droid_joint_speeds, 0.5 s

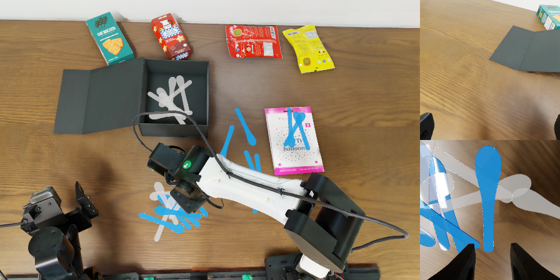R joints 53 105 69 -56 0 17, 194 1 60, -1 -3 -100, 59 -80 1, 28. L joints 11 1 7 -29 -3 -7, 211 304 135, 89 25 -39, 30 -95 8, 90. Camera 31 45 924, 33 -10 -94, -11 -99 7

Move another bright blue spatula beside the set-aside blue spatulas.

[0.01, 0.14, -0.13, 0.27, 0.00, 0.01, 0.69, 0.00, 0.00, 0.00, 0.00, 0.00, 0.00, 0.00]
